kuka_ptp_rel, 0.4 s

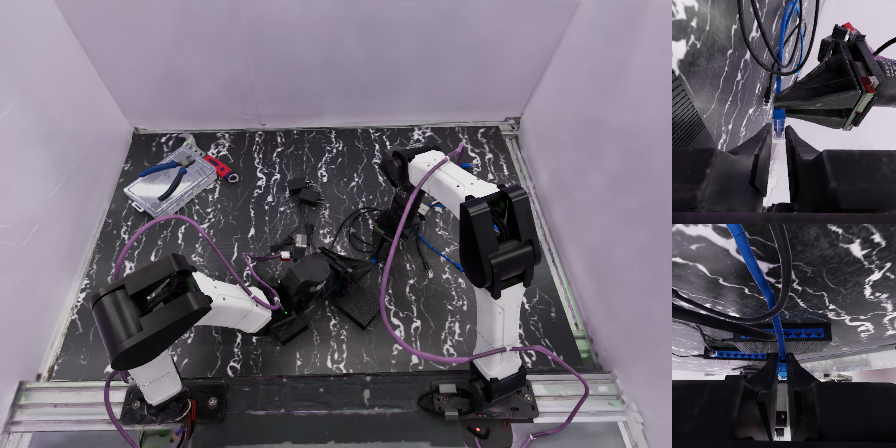R joints 20 120 94 -75 -18 59, 288 -114 69, -28 21 -94, -65 -76 2, 7. L joints -57 102 37 42 -15 -99, 258 -79 79, 70 -61 -38, 32 -21 92, 11. Camera -117 -14 843, 53 -1 -84, -2 -100 0

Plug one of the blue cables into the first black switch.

R: GRIP(23.7)
L: PTP_REL {A1 0.15, A2 0.00, A3 0.00, A4 0.00, A5 0.07, A6 0.00}
L: GRIP(0.0)
